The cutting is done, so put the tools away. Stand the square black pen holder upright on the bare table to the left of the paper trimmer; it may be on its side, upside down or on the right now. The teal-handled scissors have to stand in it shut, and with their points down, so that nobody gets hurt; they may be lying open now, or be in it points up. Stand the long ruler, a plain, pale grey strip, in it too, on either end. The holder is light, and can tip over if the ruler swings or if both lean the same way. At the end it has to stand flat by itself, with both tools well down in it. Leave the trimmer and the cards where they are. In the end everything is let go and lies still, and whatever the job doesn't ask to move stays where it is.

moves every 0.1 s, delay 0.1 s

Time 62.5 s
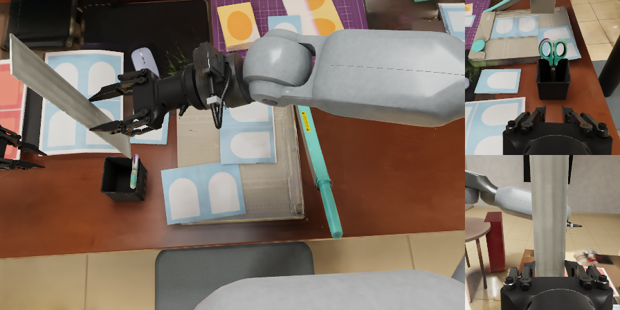C572 R442656322407535494491493599050e592591298 L401720322565576496494499400028e367642239

R469524501494505502490
R478516500496503502490e484518515
R482520500496503502490e486520514
R480524504496505502490
R480527501496505501490
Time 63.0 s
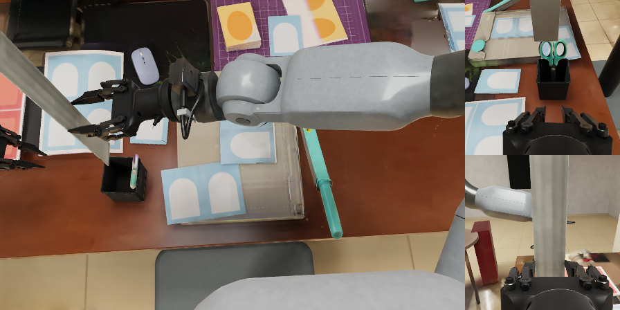C572 R431665324405531500501500600050e584599305 L401720322565576496494499400028e367642239

R487525498497503501490
R493522499
R496521501498501500490e497520507
R496513501e500518505
R498509500
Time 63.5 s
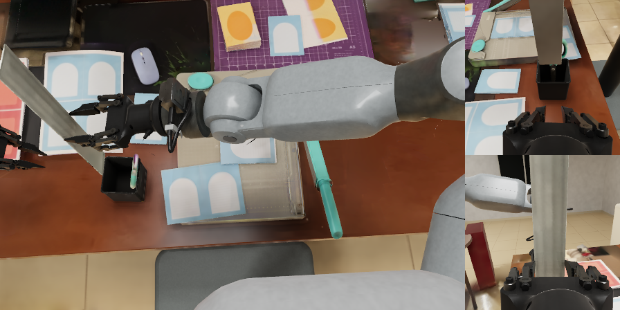C572 R427676324405531503504504600050e578607309 L401720322565576496494499400028e367642239

R500508501
R502508502
R502509501
R501508502
R501508501
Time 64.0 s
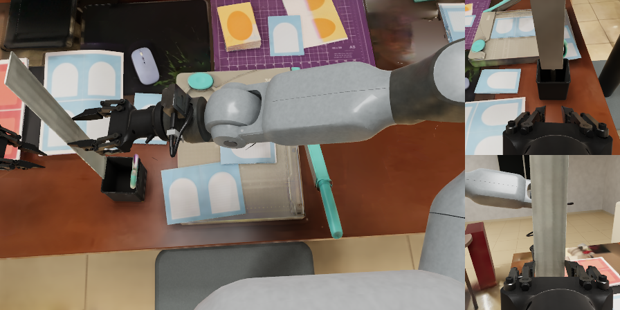C572 R427680324405530503504505600050e579611310 L401720322565576496494499400028e367642239

R501507501e504511501
R500504500e504510501
R500500502
R500499502
R500499502
